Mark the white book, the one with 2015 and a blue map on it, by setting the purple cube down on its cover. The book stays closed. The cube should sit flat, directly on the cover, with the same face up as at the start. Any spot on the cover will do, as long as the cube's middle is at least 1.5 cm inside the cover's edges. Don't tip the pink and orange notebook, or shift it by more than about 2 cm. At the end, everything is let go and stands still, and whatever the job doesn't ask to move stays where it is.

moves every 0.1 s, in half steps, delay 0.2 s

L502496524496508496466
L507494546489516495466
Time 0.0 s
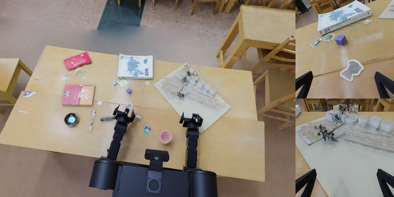C566 R582793353510536593599500489099e579790232 L468794363511536593593530477099e433788248

L495488575490518497479
L493484587489518495500
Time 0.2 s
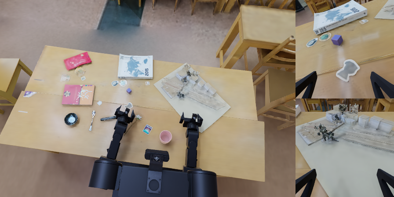C566 R582793353510536593599500489099e579790232 L470795364517539591592526472076e432787250

L491496573488516497500
L491504571486516497500
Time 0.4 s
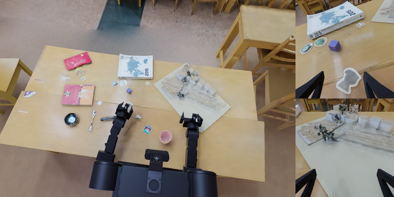C566 R582793353510536593599500489099e579790232 L471792374527542587590522462063e429785261

L493510573483518496500
L493508575485516495500
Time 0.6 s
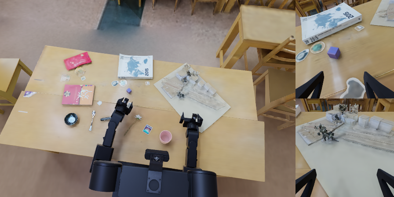C566 R582793353510536593599500489099e579790232 L471792378531544584588519457063e427784267

L495510573486518497500
L502522562484520498500
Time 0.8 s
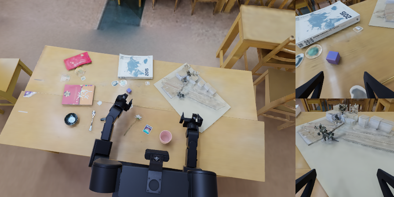C566 R582793353510536593599500489099e579790232 L471792385538547580586515450063e425781275

L496522559486514497500
L495516547488510497500
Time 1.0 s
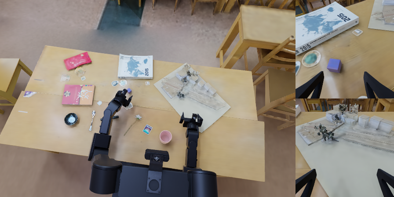C566 R582793353510536593599500489099e579790232 L472792391545550574582511443063e424777283

L497516534488508499500
L499514530492508499500
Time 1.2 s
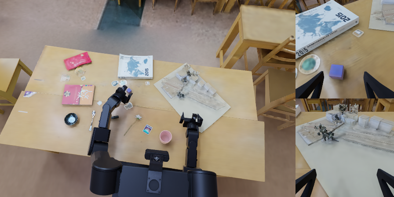C566 R582793353510536593599500489099e579790232 L472794398550552569579507438063e423773291

L499510526494508499500
L496508522494506499500
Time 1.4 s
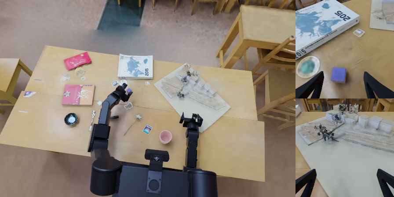C566 R582793353510536593599500489099e579790232 L472795400551553567577505437063e424772294

L496506519494504499500
L498506516494504499500
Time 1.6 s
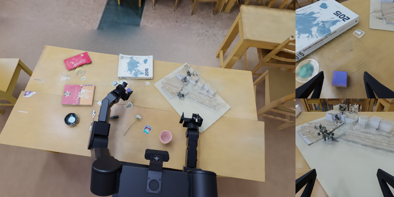C566 R582793353510536593599500489099e579790232 L472795402554554565576504435063e424770297

L500504518496504500500
L500502518496504500500
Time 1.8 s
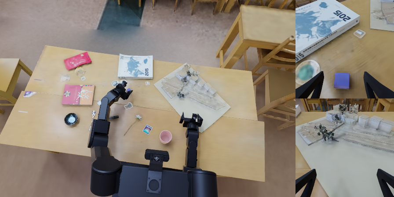C566 R582793353510536593599500489099e579790232 L472796403555554563575502434063e424768299

L499500514
L499500508
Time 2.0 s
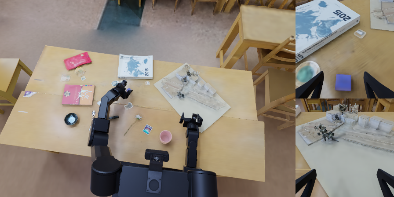C566 R582793353510536593599500489099e579790232 L472796405556555562574501433063e424767301

hold
hold
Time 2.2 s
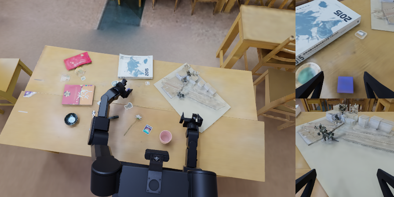C566 R582793353510536593599500489099e579790232 L472796406556555562574500432063e424766303

hold
L497520492498506500500
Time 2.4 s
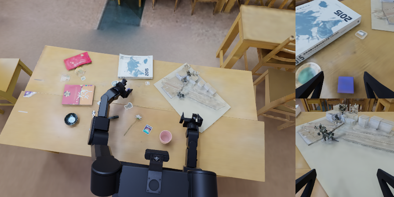C566 R582793353510536593599500489099e579790232 L472796406556555562574500432063e424766303

L493532489498506500500
L485542487496504502500
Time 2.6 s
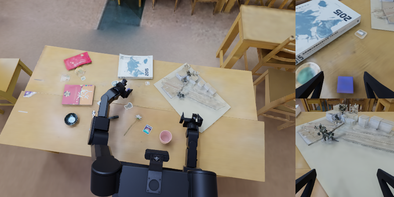C566 R582793353510536593599500489099e579790232 L472797405557555561573500431063e424766303

L487534489
L491532491
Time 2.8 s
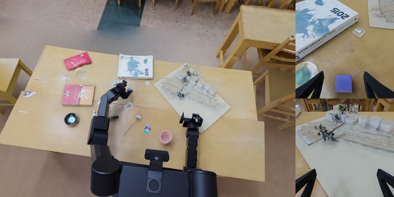C566 R582793353510536593599500489099e579790232 L472799405559554560571500430063e424765303

L495528494
L497528494
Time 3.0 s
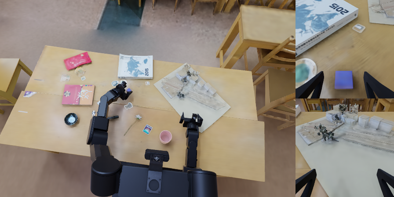C566 R582793353510536593599500489099e579790232 L471802404559555559571500429063e423765303

L497528494
L499524494
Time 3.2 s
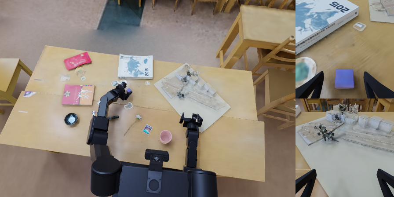C566 R582793353510536593599500489099e579790232 L471804404559555559571500429063e423765303

L502522496
L502522496
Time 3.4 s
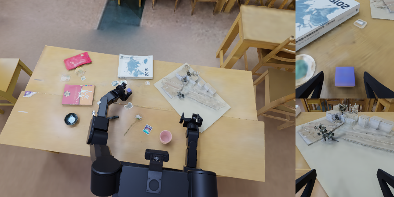C566 R582793353510536593599500489099e579790232 L470806404559555559571500429063e423765303

L504516496
L504508498
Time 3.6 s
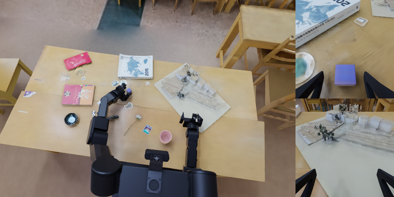C566 R582793353510536593599500489099e579790232 L470807404559555559571500430063e423765303

L506502499
L506502499
